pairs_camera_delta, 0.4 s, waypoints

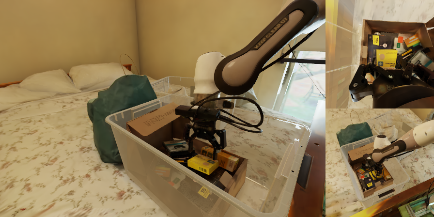R 138 167 555, -4 99 10, -78 -10 62, 88. Camera 441, -1 -91 -42

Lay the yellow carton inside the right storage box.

position x=+4 y=+28 z=+12 rotation rx=+0.3 ry=-0.4 rz=+1.5
